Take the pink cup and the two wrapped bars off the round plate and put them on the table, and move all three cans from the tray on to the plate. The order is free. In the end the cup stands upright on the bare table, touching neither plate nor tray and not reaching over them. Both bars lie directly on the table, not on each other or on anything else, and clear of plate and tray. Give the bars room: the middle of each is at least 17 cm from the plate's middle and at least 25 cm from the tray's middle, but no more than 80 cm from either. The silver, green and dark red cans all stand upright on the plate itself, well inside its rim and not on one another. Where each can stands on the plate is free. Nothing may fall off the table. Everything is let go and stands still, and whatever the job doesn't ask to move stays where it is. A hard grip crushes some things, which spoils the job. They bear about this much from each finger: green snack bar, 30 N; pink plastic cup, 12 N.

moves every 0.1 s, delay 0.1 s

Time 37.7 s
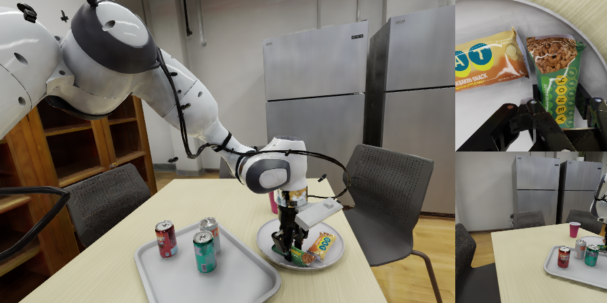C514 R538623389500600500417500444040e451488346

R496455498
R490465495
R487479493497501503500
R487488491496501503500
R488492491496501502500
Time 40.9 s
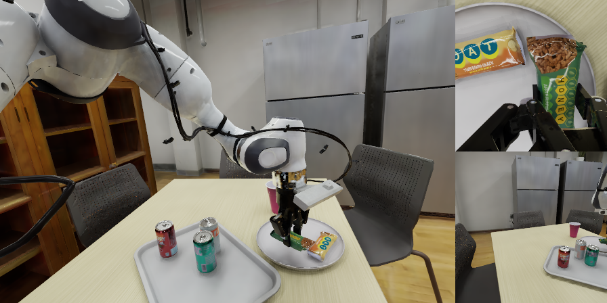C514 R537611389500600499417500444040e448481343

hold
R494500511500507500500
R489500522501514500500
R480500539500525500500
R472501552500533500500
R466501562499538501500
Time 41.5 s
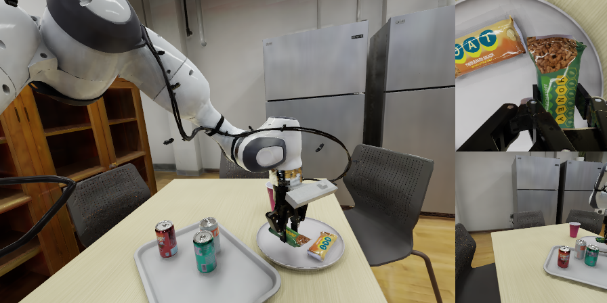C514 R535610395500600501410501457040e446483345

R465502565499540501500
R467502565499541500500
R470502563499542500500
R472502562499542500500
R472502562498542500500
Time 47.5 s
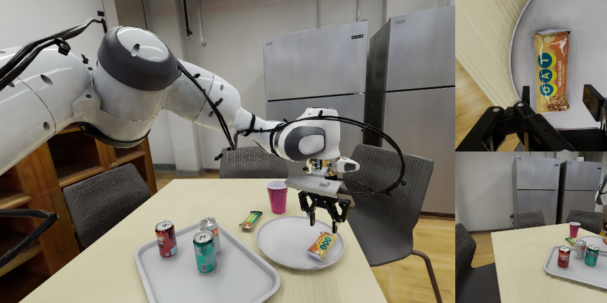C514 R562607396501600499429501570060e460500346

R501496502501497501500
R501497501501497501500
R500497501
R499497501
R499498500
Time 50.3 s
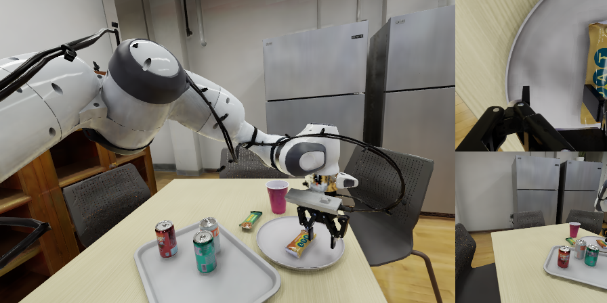C514 R559619393498600496427501568060e463505346

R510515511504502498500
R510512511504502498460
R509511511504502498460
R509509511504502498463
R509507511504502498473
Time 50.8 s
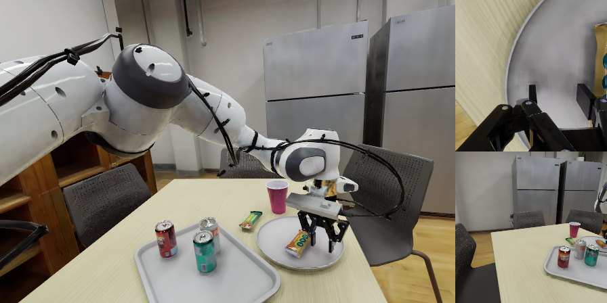C514 R560621393498600496427501568043e463506346

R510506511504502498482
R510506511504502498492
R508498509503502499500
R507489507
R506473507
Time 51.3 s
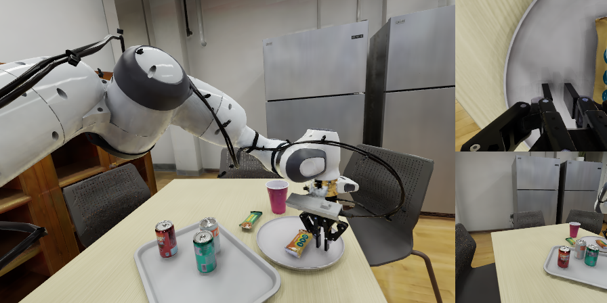C514 R561621394499600498427501568020e463506346

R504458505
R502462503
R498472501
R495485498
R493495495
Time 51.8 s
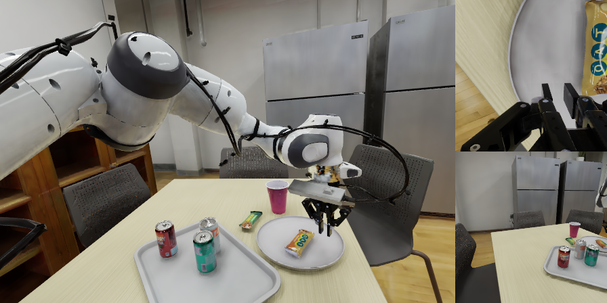C514 R564611397501600502427500569020e463502345

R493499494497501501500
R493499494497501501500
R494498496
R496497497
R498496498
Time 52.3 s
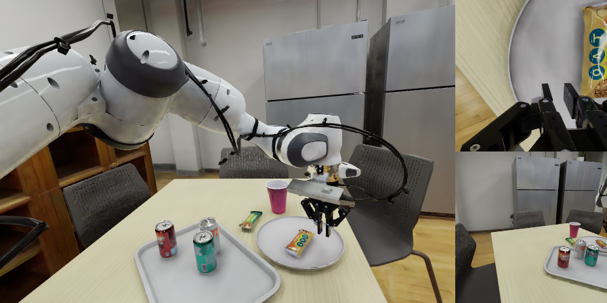C514 R562611396500600500428500569020e463502345

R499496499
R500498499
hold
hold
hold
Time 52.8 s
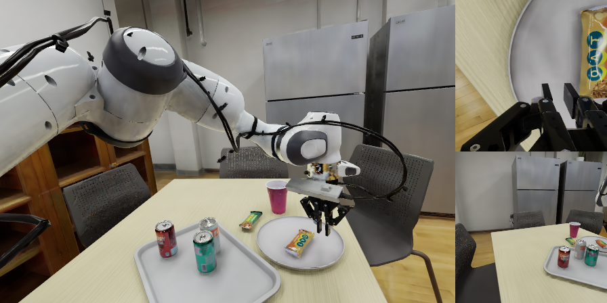C514 R562610395500600499428500569020e462501345

hold
hold
R491501505501499500540
R481501508501498500540
R468501513501498500540
R459500516501497499536
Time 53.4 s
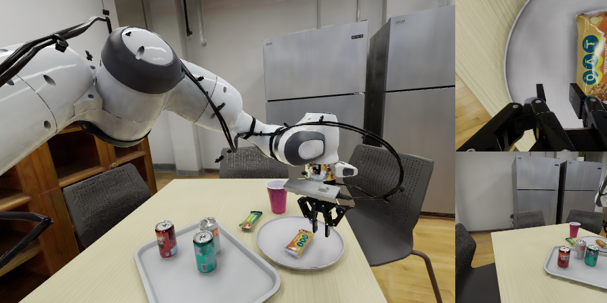C514 R559611396499600499428500569037e461500346

R463505516501498499527
R468511512502498498518
R483518506502499498508
R494523502502500498500
R502523501503501498500
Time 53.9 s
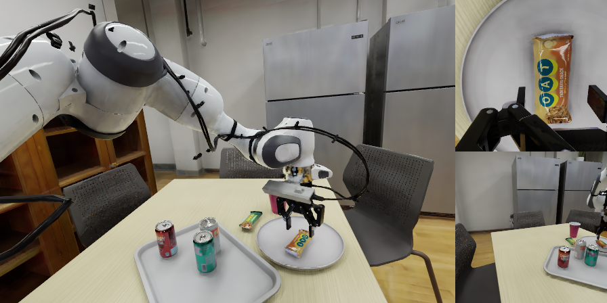C514 R545614401498600497425500566068e453497349

R507522502503501498500
R509520504503501498500
R510520505503501498500
R511518506503501498500
R512516507504501498500
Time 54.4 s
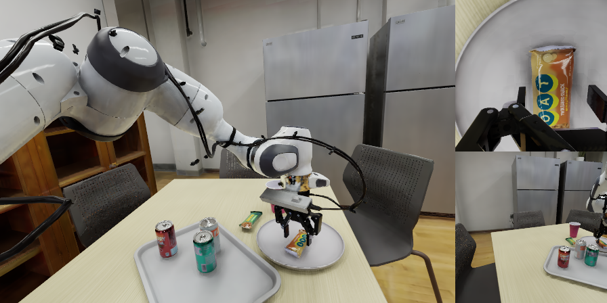C514 R543619399498600496425501566068e453498349

R512513508504501497460
R512511509504501497460
R512509509504501498460
R511508509504501498465
R512507509504501498475
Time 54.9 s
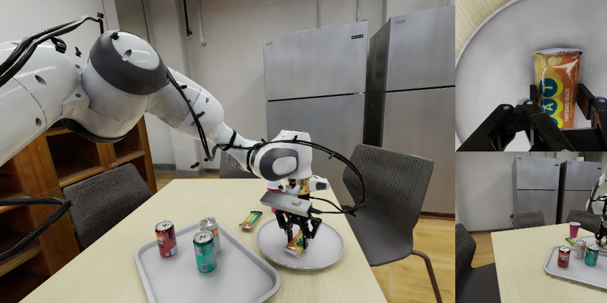C514 R544621399498600496425501566042e453499349

R511507509504501498482
R510499508504500498482
R508491506503500499482
R505475504
R503459504
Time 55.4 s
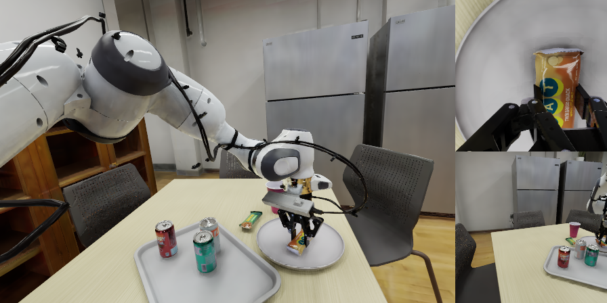C514 R546620400500600499426501567038e454499349

R500461502
R497468499
R493479495498499502490
R491488492497499502490
R490492490496498502490
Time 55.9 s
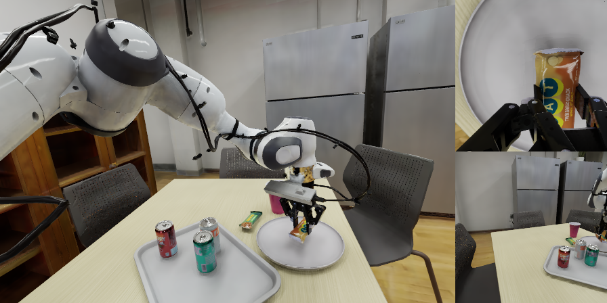C514 R549612404502600503426499568038e454496348

R490492490496498502490
R491492492497499502490
R493492494
R496494497
R498496498
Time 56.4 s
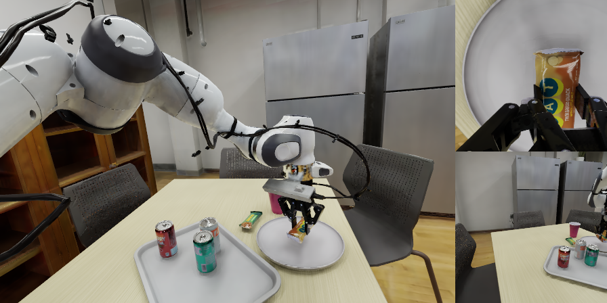C514 R547611401500600500425500567038e453494348

hold
hold
R501502501
R501502501
R501502502
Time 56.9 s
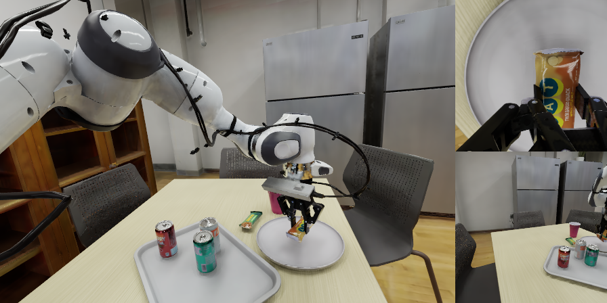C514 R546610401499600500426500567038e453493347

R501502501
R501502501
R502502501
R502502501
R502502501
R502502501
R502502501
R502502501
R502501501
R502501502
R502501502
R502500502
R501500491500503499490
R501500481500507499490
R499500459500514499490
R497499440501520499490
R492495425502524500490
R487492419502527500490
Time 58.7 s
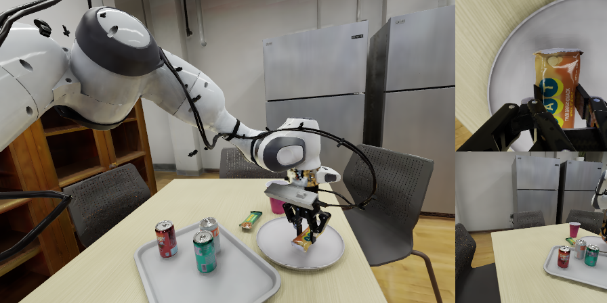C514 R549613390501600497434502575038e452491347

R482490422503527501490
R480491428503526500490
R480500443503522500490
R481508455503519500490
R484515471503513500490
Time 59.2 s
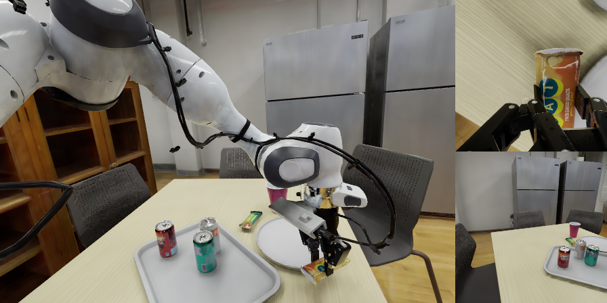C514 R548614363500600497459502591038e451483343

R488519482503508499490
R492518492503504499490
R495518496503503499490
R499514497502502499490
R501511497
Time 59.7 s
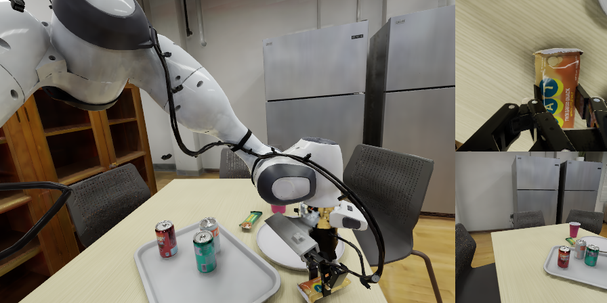C514 R544621358499600498466502594038e452484343

R502506498
R503503500503501498490
R503503500503500499490
R502503500
R502503499
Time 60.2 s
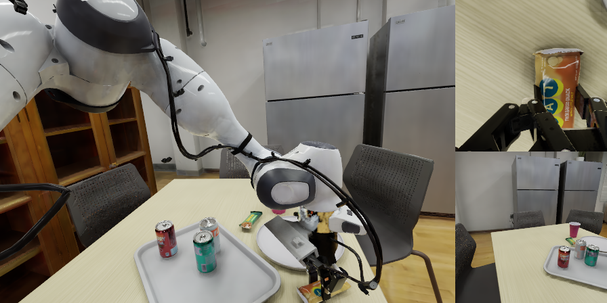C514 R544622357499600498467502594038e452485343

R502503499
R502502499
R501502499
R501502499
R501503499502500499528
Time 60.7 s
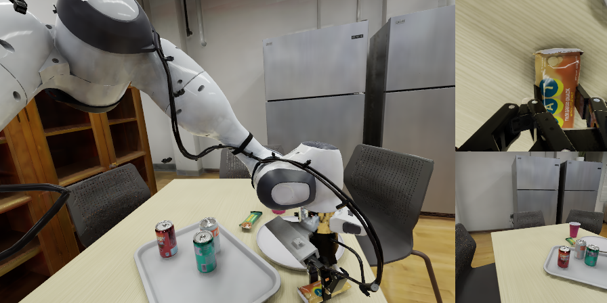C514 R544622357499600498467501594038e453485343

R500503499501500499528
R500502499501500499528
R499499499501500500519
R500488498501500500511
R499477499
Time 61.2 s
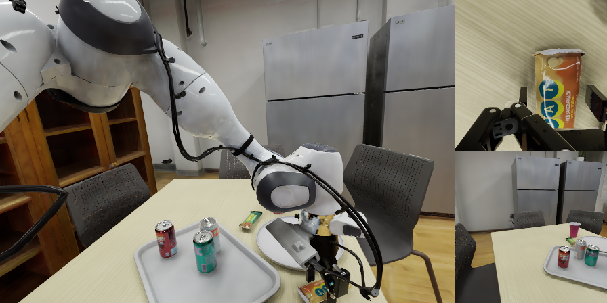C514 R544623357500600499467501594065e453485343

R499464499
R497453499
R490436500
R482423500
R456429508499494503521
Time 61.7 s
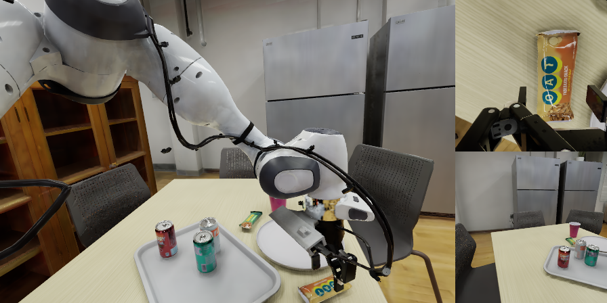C514 R548612358503600500466501594066e450479341

R433439516499488504521
R411461523499483505518
R400477525499480505509
R399486524499479503500
R403490521499478502500
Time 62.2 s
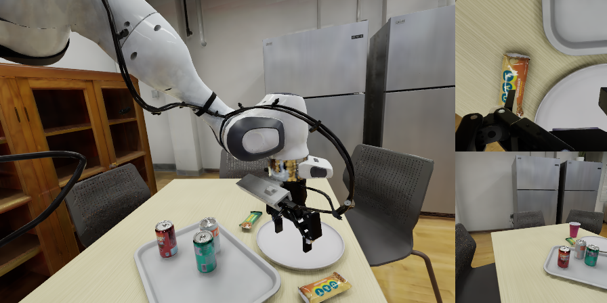C514 R528596368501600500448500585087e436464333

R406490520499478501500
R409489520500478501500
R412488519500479501500
R415488519501480502500
R427489515501483502500
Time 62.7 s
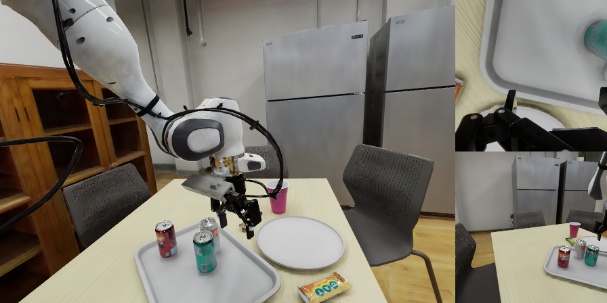C514 R495595380502600499424502565087e423455325

R439490511501486502500
R456491504500491502500
R469493500500494501500
R481494496
R489495494
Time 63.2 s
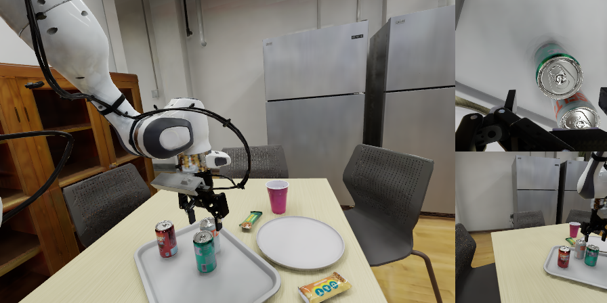C514 R477593386501600500414501551087e419451319

R493495493
R494496493
R494496493
R495496493
R495496494
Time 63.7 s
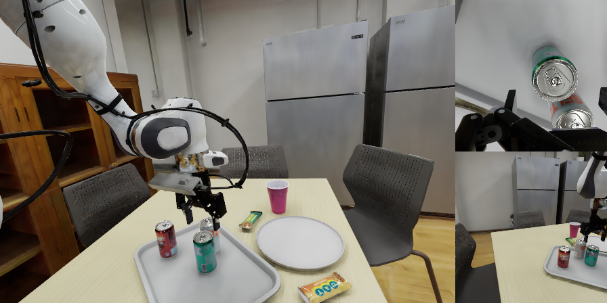C514 R476593386501600500413501550087e419451317

R496496496
R498497498
hold
hold
hold
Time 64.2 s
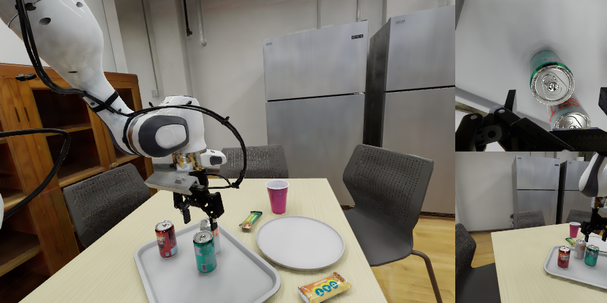C514 R474591385500600500414500551087e420449315

hold
hold
hold
hold
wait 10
R500509503
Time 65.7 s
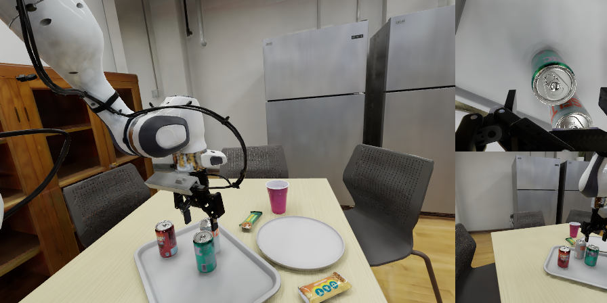C514 R475592384501600500414501551087e419450316

R501519504
R501527505
R504532504
R506531503
R506528502
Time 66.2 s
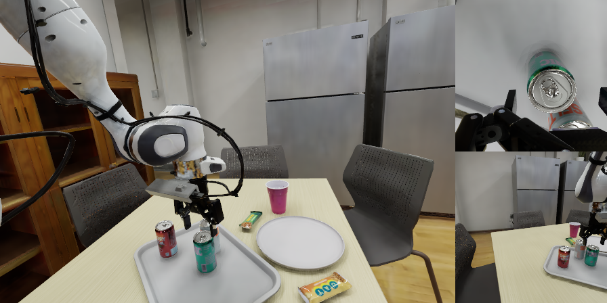C514 R474598385501600499414501552087e418453320

R506523502
R505518503
R504514503
R503511503
R502508502502500502460
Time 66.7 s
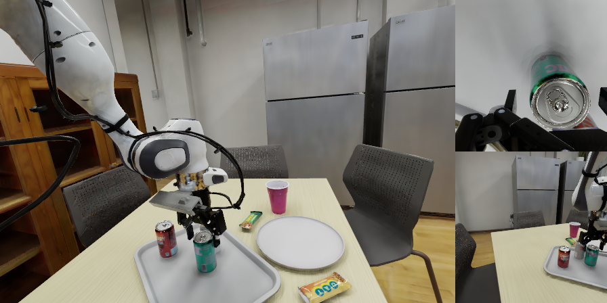C514 R475605385501600498414502551087e417457327

R502506502502500502460
R502503502502500501460
R502502502502499501460
R502501502502499501465
R501501501502499501471
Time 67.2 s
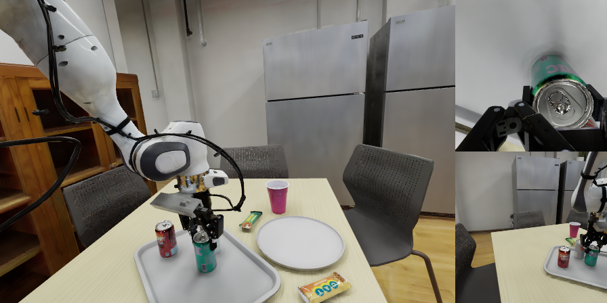C514 R475606386501600498414502551059e417458328

R500492499502500501471
R499484497502500501471
R499466496
R497449496
R492454495502501503490
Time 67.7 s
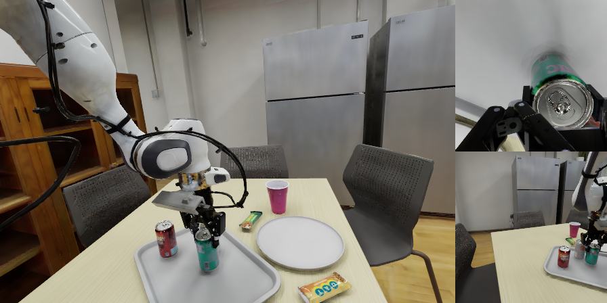C514 R477603386504600498414504550059e417457327

R485467493502501505490
R484483491501501506490
R487492489500501505490
R489496490499501504490
R491496492499501504490
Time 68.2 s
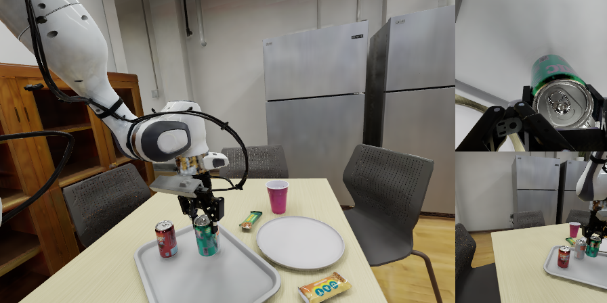C514 R477594386503600500414503550059e418452319

R492495494500501503490
R494495497
R496496499
R498497500
hold
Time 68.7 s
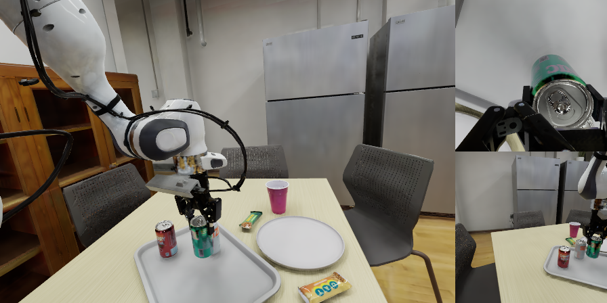C514 R474593385500600500414500551059e419450317

hold
R502502501
R501502501
R501502501
R502502501
R502502500
R502502500
R502502500
R502502500
R502501501
R501501501
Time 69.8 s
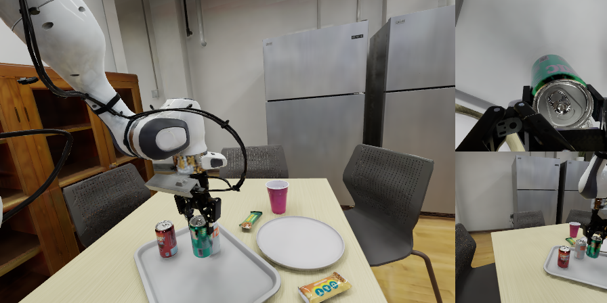C514 R474593384500600500414500551059e420450316

R501500502
R501500502
R501499503
R501499503
R512499500
R524500497
R547501492
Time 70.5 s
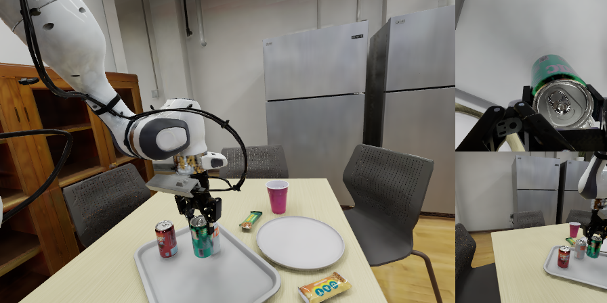C514 R475593384500600500414501551059e420451317

R567501487
R580502485
R586502485
R587503492
R586504500500498502490
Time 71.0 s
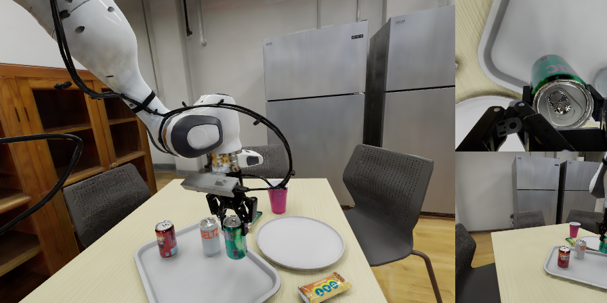C514 R501593379502600500415502553059e427454322

R585506513500498502490
R584508523499498502490
R582509535499497502490
R580511543499497502490
R576512547500497502490
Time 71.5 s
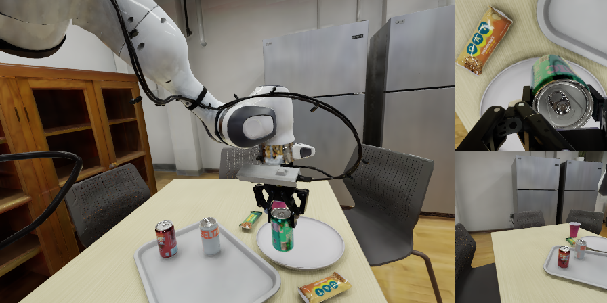C514 R532591383502600500415502553059e441465333

R572513549500497503490
R562517543500497503490
R554522539500498503490
R539529529
R527534522
